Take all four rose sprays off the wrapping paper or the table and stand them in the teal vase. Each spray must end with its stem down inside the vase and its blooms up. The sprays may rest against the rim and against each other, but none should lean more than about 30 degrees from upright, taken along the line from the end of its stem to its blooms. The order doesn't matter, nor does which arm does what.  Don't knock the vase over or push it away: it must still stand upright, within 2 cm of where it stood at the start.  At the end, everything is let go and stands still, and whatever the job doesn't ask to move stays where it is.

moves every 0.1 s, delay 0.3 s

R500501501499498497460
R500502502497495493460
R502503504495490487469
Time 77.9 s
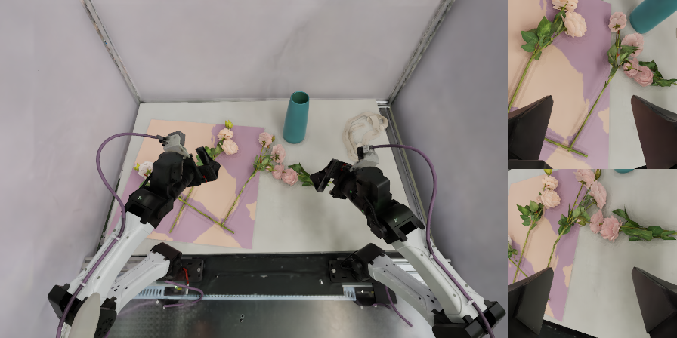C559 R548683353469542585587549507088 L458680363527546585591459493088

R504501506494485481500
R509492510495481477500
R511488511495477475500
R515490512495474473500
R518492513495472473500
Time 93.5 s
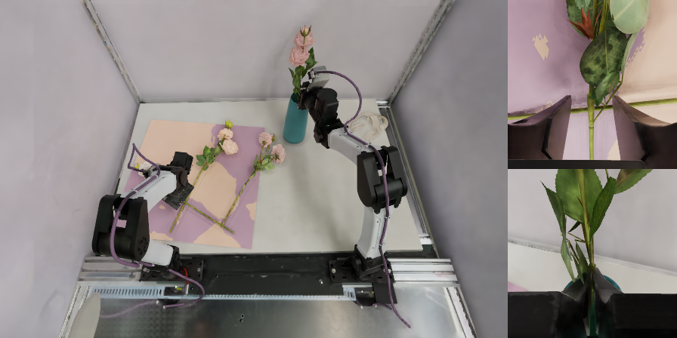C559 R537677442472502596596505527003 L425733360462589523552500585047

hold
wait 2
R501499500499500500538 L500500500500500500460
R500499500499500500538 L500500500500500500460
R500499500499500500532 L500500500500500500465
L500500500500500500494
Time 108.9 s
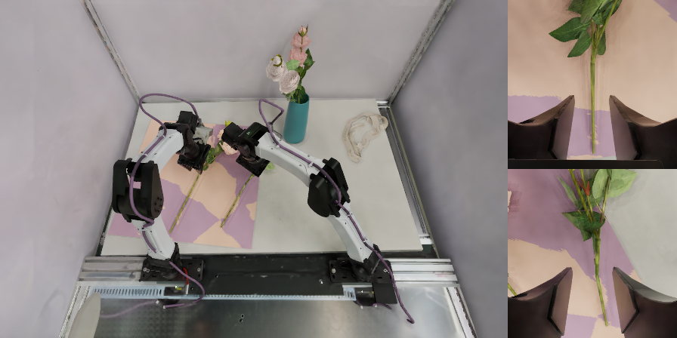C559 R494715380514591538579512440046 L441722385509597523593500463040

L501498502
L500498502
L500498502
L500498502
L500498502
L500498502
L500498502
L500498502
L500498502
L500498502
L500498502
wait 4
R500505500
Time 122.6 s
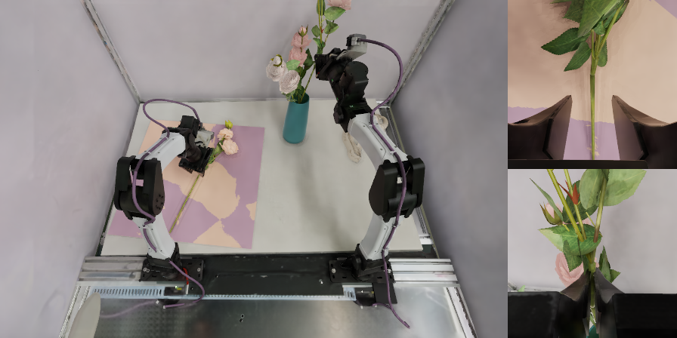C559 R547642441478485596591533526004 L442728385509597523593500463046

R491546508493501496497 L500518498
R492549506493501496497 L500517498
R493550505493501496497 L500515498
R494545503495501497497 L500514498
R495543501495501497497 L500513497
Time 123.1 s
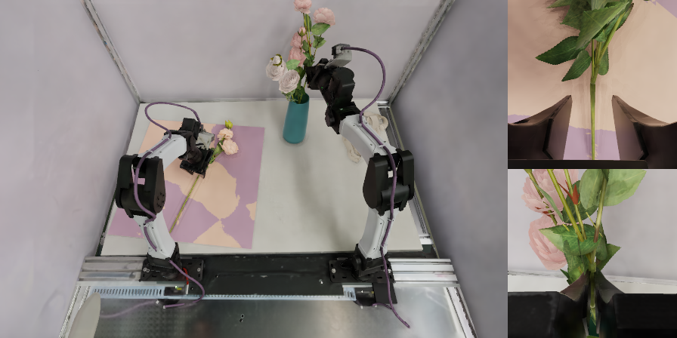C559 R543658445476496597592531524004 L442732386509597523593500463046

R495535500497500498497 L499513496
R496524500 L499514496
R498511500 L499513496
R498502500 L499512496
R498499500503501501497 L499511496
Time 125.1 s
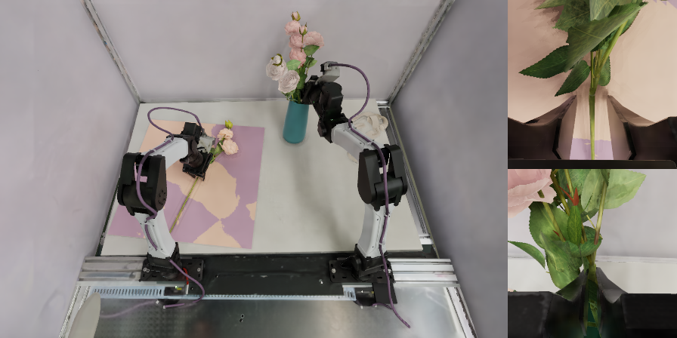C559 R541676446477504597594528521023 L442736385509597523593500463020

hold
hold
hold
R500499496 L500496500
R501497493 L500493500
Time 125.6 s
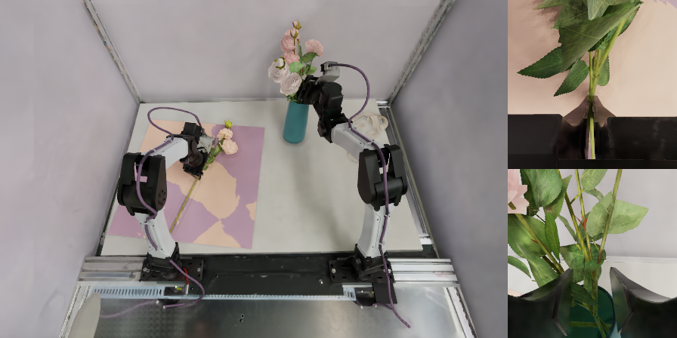C559 R541676446477504597594528521040 L442736385509597523593500463003

R504494483 L499483502501500500498
R506491473 L498472504502500500498
R512487458502497499500 L495455511507500501498
R516482448504495498500 L492440520512500502498
R522479447509489496500 L488425530520499504498
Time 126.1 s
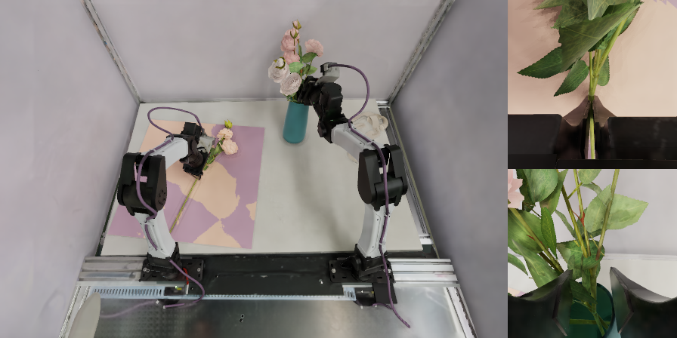C559 R541677445477506597594529520040 L442736385509597522593500463003

R523478449513484493500 L484417536526499505498
R535483459516481489500 L483414536530500507497
R542491466518481486500 L484414534531500508497
R549495473517483484500 L489413533533501508498
R553498476516485483500 L494410534535501508498
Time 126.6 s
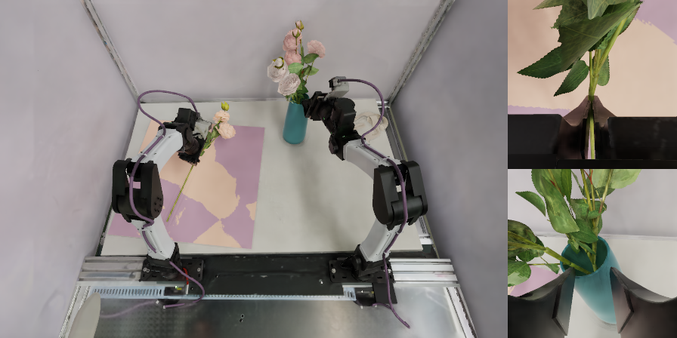C559 R546678427469507595592526528040 L440718393507593536593507465003

R558496475513491485500 L503406532537502508497
R562494473512497487500 L510402530539503507497
R559494468509502490500 L521400526540505506497
R556494466507505491500 L526399523541506504497
R544493468506506493500 L532399518542506502498
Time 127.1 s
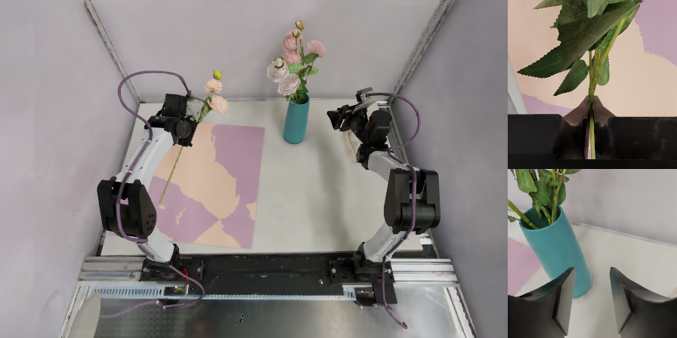C559 R569683420459504591591510541040 L437693401500577563592525469003

R535494471505506495500 L536399515542506500497
R519494480504503496500 L543400509542506498497
R509494486503501497500 L546403504541507496497
R504493491503500497500 L549408497539507494497
R503494492503500497500 L551413492537507492497
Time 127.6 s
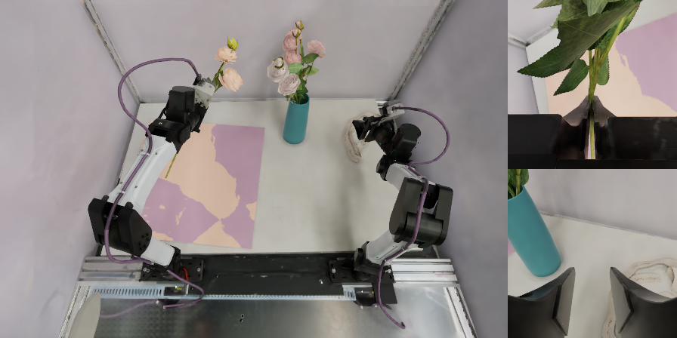C559 R588684410467503594594504533040 L449668406505549587587540472003

R503494492503500497500 L553418486535507490497
R503495492503500497500 L554422482534508488497
R503494494503500498500 L555426478532508486497
R503495496503500498500 L554427474531508484497
R502497499 L556429471530508483497
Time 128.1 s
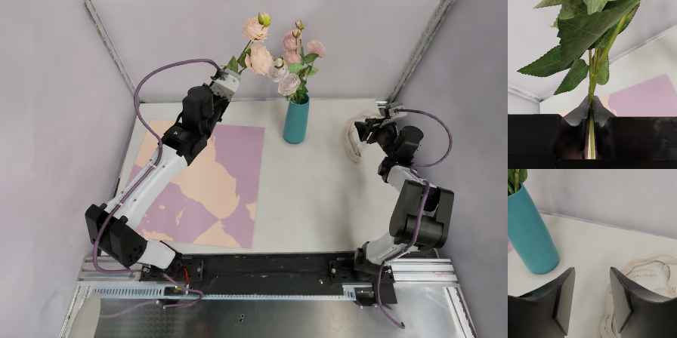C559 R589684409467503594594503533040 L472645404520515597586545475003

L557434469528509482497
L560444470525509483497
L562450470522508483497
L563453470521507483497
L563449468521507481497
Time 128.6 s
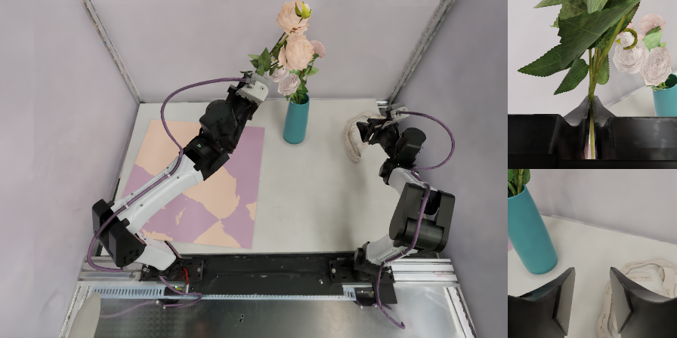C559 R590682407467501594594500533040 L496627393535484592588539473003

R500502500 L562449469521506480497
R500502500 L561452471520504481497
R500502500 L561463478519502483497
L561473484518499485497
L557488495517496488497
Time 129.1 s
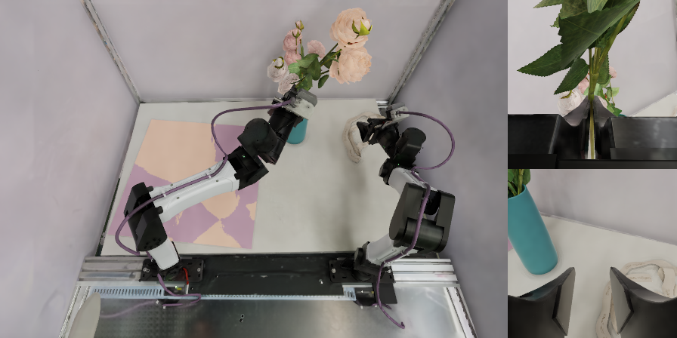C559 R590682407467501594594499533040 L526620383543463582589534468003

L553498504516493490497
L540508513515491493497
L530513518514489495497
L515511517512490497497
L506505513510491497497
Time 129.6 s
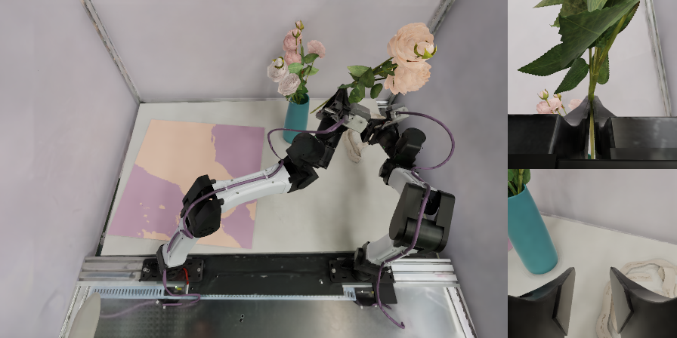C559 R590682407467501594594500533040 L555621382539445574592529473003

L495495508508493497497
L488484504507495495497
L486481501505497495497
L487481499504498495497
L489484499504499495497
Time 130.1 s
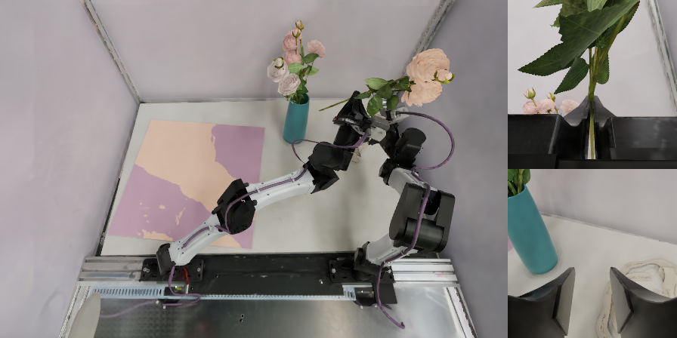C559 R590682407467501594594500533040 L566631387534440572593533484003

L490485499504499496497
L491486499503499496497
L493489499502500497497
L497494499
L500498499
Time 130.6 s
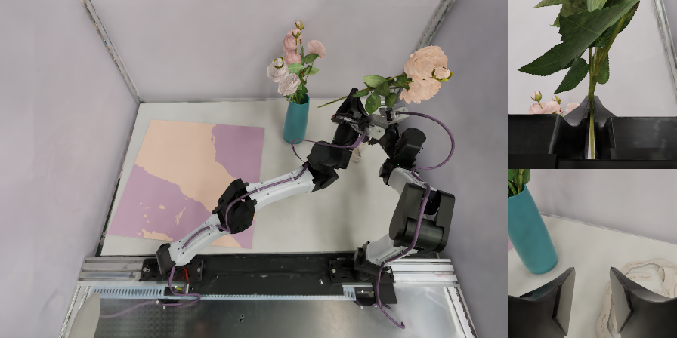C559 R590682407467501594594500533040 L564629387531437571594531487003

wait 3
L497499505500499501497
L492498511500498500497
L485499522501496500497
L478500531500494499497
L478503533500493499497
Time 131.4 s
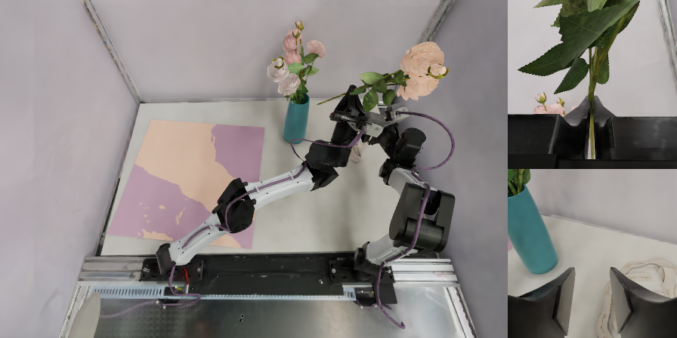C559 R590682407467501594594500533040 L562627388528435571595529488003

L481506531500494499497
L489510524499496499497
L498518521497498500497
L503525520495500501497
L504527521494501501497
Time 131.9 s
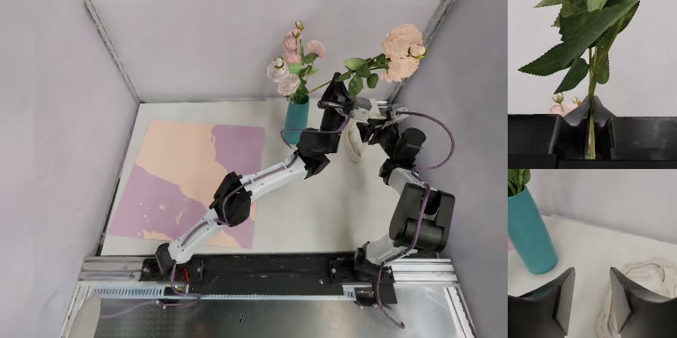C559 R590682407467501594594500533040 L553625399521434572596527496003

L503528524492501501497
L502531526491500501497
L503535528490500501497
L503538528489500500497
L502540528488500499497
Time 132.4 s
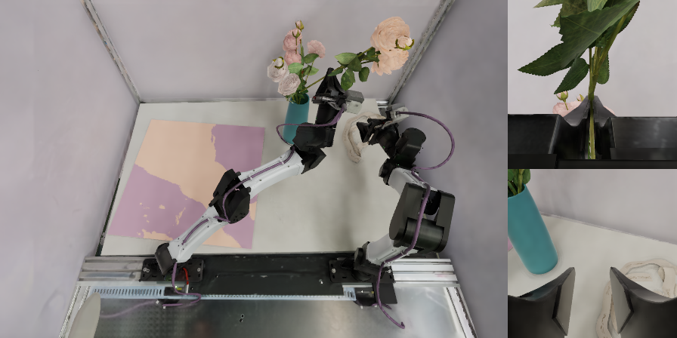C559 R590682407467501594594500533040 L550626405519435573597525497003

L500539527488500499497
L499538526488500498497
L499540526488500498497
L499546528487499499497
L498551530486499500497
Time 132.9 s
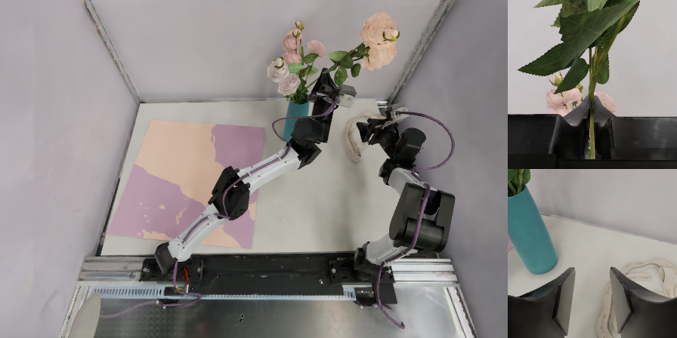C559 R590682407467501594594500533040 L548633413519440578597524495003

L497556531485498502497
L499557529486498501497
L500553525486498501497
L499549522488498500497
L499550521488499500497
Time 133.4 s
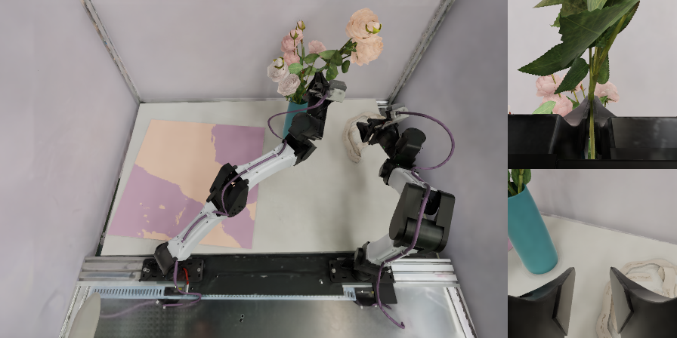C559 R590682407467501594594500533040 L546640420517447583598520493003

L499553522488498500497
L499555521487498500497
L498553520488498500497
L498552518488498500497
L498552517489498500497
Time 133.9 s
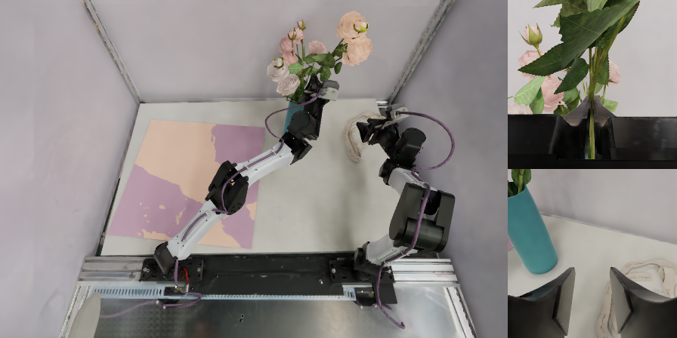C559 R590682407467501594594500533040 L544649426516454587598518491003

L498551516489498501497
L498552515489498501497
L499552514490498501497
L499551513490498501497
L499549512491498501497
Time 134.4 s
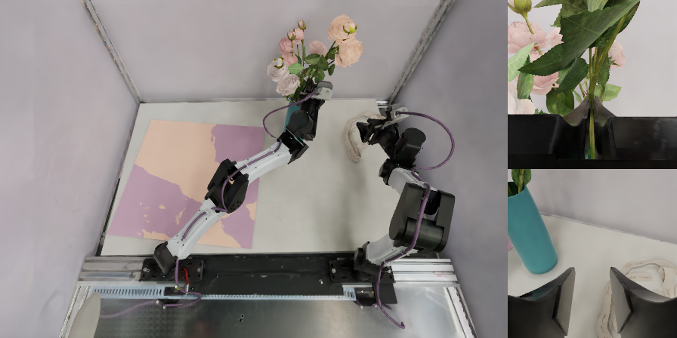C559 R590682407467501594594500533040 L543657430516460590598515490003

L499548511491498501497
L499544509492498501497
L499541508492498502497
L499536506493498502497
L499532506494497502497
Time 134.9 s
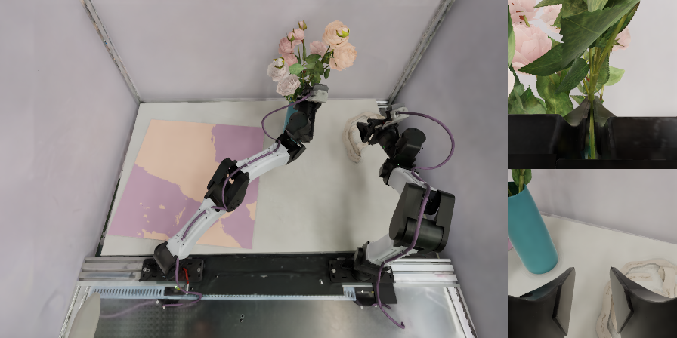C559 R590682407467501594594500533040 L542665433515464592598513489003

L500529505495497502497
L499527505495497502497
L499526505495497502497
L499525504495497502497
L499523504496498501497
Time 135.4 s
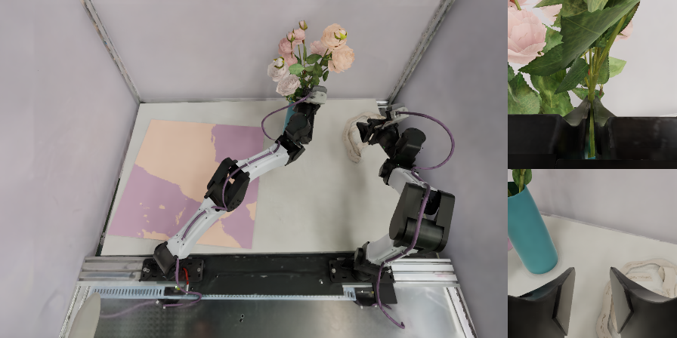C559 R590682407467501594594500533040 L542668433516466593598513488003

L499518503497498501497
L500511501
L500505500
L501501499
L501499498
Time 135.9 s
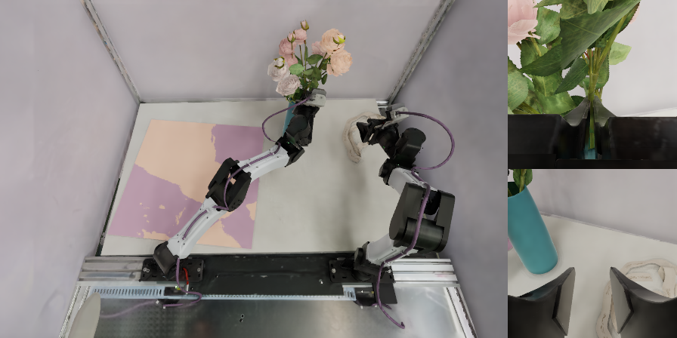C559 R590682407467501594594500533040 L542673435514469594598514489004

L502499498
L502499498
L502499498
L502499499
L502499499
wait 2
L500499499500500500537
L500499500500500500537
L500499500500500500531
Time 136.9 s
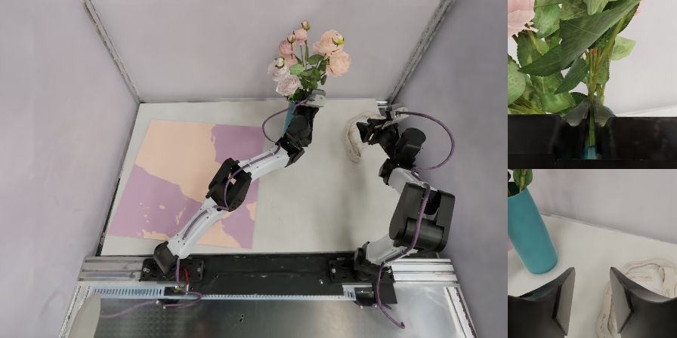C559 R590682407467501594594500533040 L541675435514470595599514490004

hold
hold
L501498499
L501498499
L500497496
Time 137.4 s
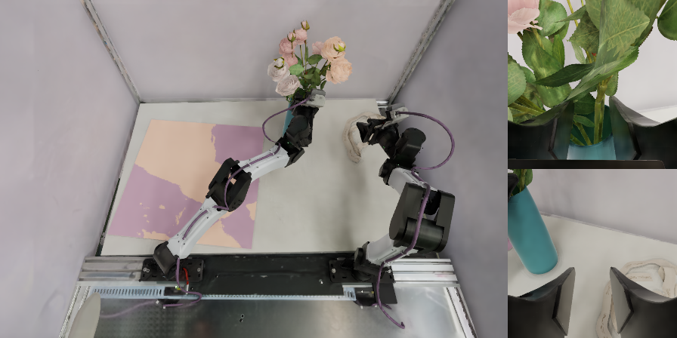C559 R590682407467501594594500533040 L541675435513471595599514491039

L499496494
L498494483
L497484472
L494482455
L492478443
L487475435503499498500
L486469432505498495500
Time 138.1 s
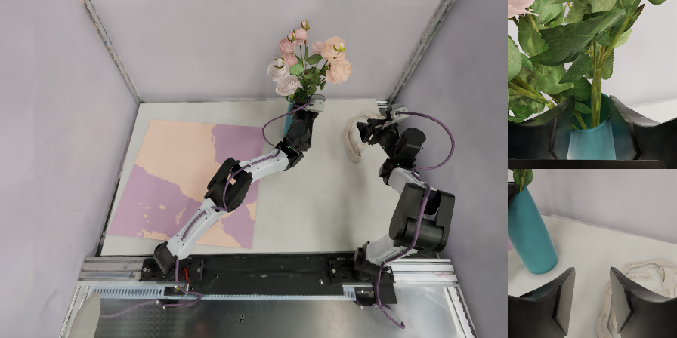C559 R590682407467501594594500533040 L541678431515472595598516489039

L485466441506498493500
L483462451507498491500
L483461471507497491500
L485463485506497492500
L488465494505497492500
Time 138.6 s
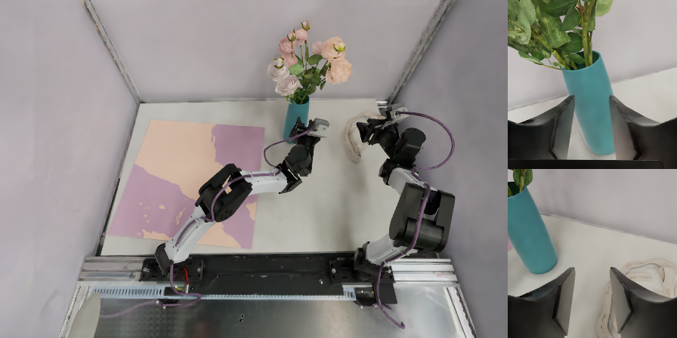C559 R590682407467501594594500533040 L541683408518477596597521487039

L489469496504498494500
L490470496504499494500
L491470496504499495500
L492472497504499495500
L494480498503499496500
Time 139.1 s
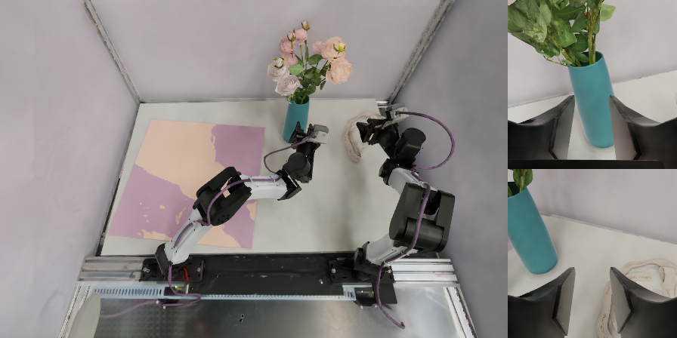C559 R590682407467501594594500533040 L539680403516475595598519489039

L497492499
L500503501
L502508501
L502508501
L502507501
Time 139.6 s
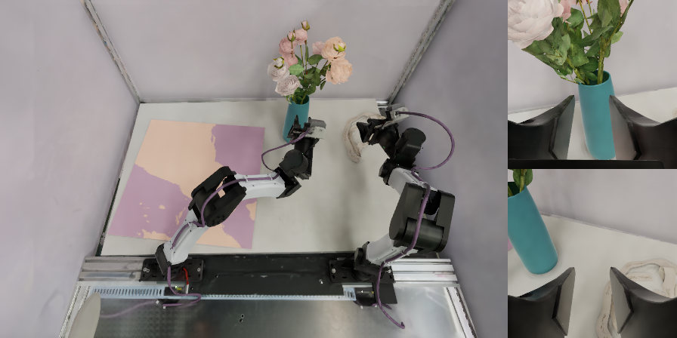C559 R590682407467501594594500533040 L536671402513469594599512490039

L502507501
L502507501
L502507501
L502507501
L502507501
L502507501
L502506501
L502506501
L502505501
L502505501
L501504501
L501503501
hold
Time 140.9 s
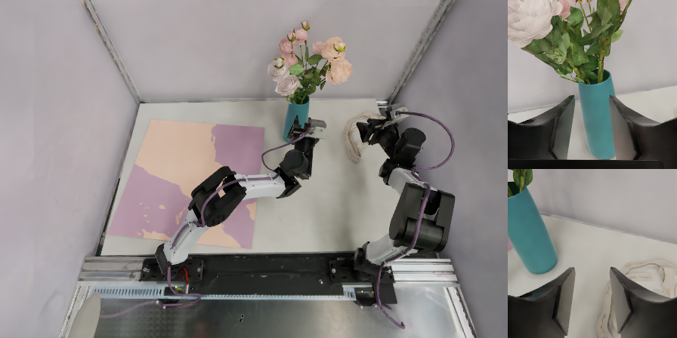C559 R590683407467501594594500533040 L537671402513470594599513491039

hold
hold
hold
L500498500
hold
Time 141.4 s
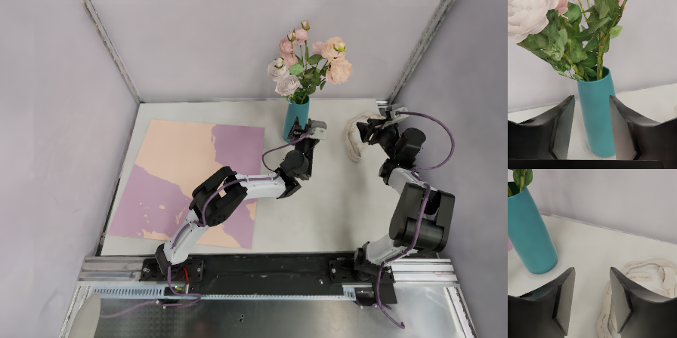C559 R590683407467501594594500533040 L537673402513471595598514490039

hold
hold
hold
hold
hold
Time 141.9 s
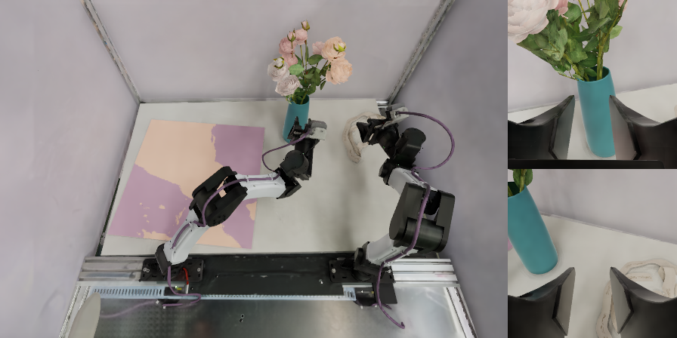C559 R590683407467501594594500533040 L537673402513471595598514490039

hold
hold
hold
hold
hold
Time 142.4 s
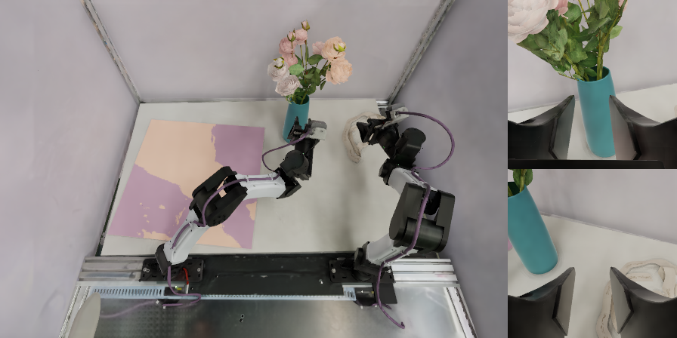C559 R590683407467501594594500533040 L537673402513471595598514490039

done
